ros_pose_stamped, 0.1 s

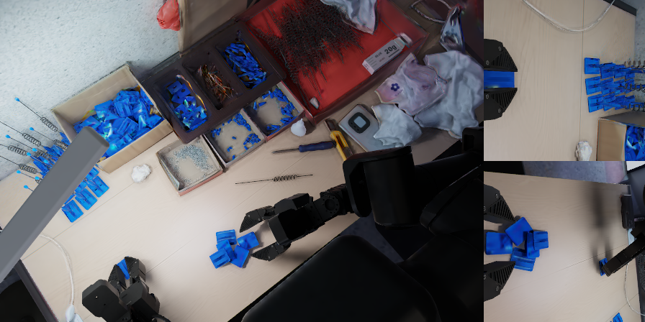R 188 -23 52, 15 65 -75, 97 -22 0, 51. L 320 232 26, 62 -1 -78, -2 -100 0, 22. Camera 173 17 943, 18 -15 -97, -63 -78 0
right_pose: {position: {x: 0.1884, y: -0.0229, z: 0.0517}, orientation: {x: -0.731, y: -0.582, z: -0.278, w: 0.221}}
right_gripper: {position: 0.0508}
left_pose: {position: {x: 0.3197, y: 0.2318, z: 0.0258}, orientation: {x: 0.945, y: -0.008, z: 0.328, w: 0.003}}
left_gripper: {position: 0.0217}

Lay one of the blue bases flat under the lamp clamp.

right_pose: {position: {x: 0.1886, y: -0.0232, z: 0.0517}, orientation: {x: -0.732, y: -0.582, z: -0.278, w: 0.221}}
right_gripper: {position: 0.0521}
left_pose: {position: {x: 0.3197, y: 0.2319, z: 0.0258}, orientation: {x: 0.945, y: -0.007, z: 0.328, w: 0.003}}
left_gripper: {position: 0.0114}
